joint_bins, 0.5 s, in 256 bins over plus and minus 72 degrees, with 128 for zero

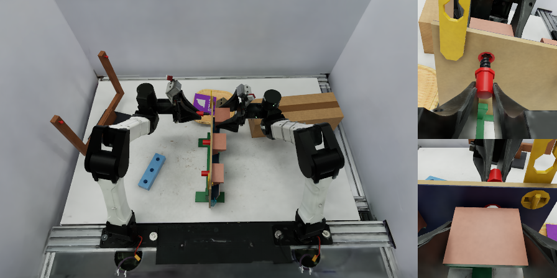R joints 15 114 64 51 -74 4, 391 -25 185, 1 100 2, 100 -1 -2, 64. L joints -11 115 70 44 80 -13, 402 56 191, -3 -100 -2, -97 2 22, 17. Camera -161 5 959, 51 1 -86, -1 -100 -2

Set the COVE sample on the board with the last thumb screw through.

128 128 128 128 128 128 65 128 128 128 128 128 128 0
